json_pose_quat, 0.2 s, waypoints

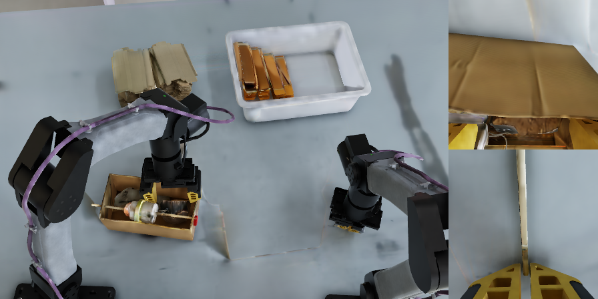R 188 -269 12, -1 0 -100, -30 -95 0, 3. L 211 106 71, -25 -4 -97, 5 -100 3, 67. Camera -271 -20 1053, 52 2 -85, 4 -100 0
{"right": {"position": [0.188, -0.269, 0.012], "rotation": [0.001, -0.989, 0.151, 0.003], "gripper": 0.003}, "left": {"position": [0.211, 0.106, 0.071], "rotation": [0.019, 0.992, 0.022, -0.126], "gripper": 0.067}}

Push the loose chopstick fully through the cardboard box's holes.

{"right": {"position": [0.186, -0.265, 0.015], "rotation": [0.001, -0.992, 0.128, 0.007], "gripper": 0.000}, "left": {"position": [0.211, 0.105, 0.078], "rotation": [0.019, 0.991, 0.022, -0.128]}}
